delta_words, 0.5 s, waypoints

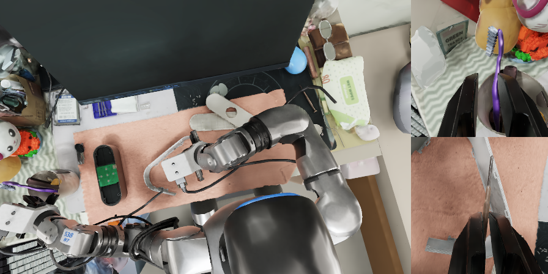R -57 626 2, -49 87 -1, -36 -20 91, 6. L -438 575 -107, -83 45 32, 40 10 91, 17. Camera 743, 0 100 8, 100 0 0

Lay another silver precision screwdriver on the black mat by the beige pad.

R up 3 away 4 tipnear 1 cw 1 tipleft 1 close 6 L right 0 open 1
